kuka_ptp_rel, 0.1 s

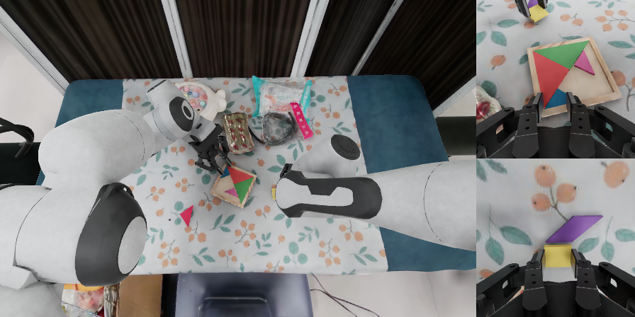R joints -37 26 40 -142 -1 162 44, 471 -164 30, -1 28 -96, -100 -2 0, 32. L joints -9 46 -2 -93 -36 113 95, 565 21 30, -40 -51 -76, -78 62 0, 30. Camera 226 -21 840, 41 -1 -91, -2 -100 0

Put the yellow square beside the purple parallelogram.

R: PTP_REL {A1 0.34, A2 0.38, A3 -0.39, A4 0.13, A5 -0.21, A6 0.26, A7 0.07}
R: GRIP(0.1)
